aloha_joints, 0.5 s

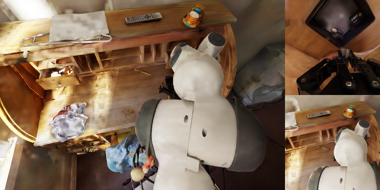R joints -20 29 -33 -104 28 145 1, 547 472 365, 21 22 -95, -39 91 13, 19. Camera 3 179 1026, 26 42 -87, 85 -53 0
[-0.345, 0.499, -0.576, -1.809, 0.488, 2.526, 0.023, 0.21]

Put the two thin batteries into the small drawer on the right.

[-0.410, 0.366, -0.450, -1.850, 0.498, 2.659, -0.432, 0.00]
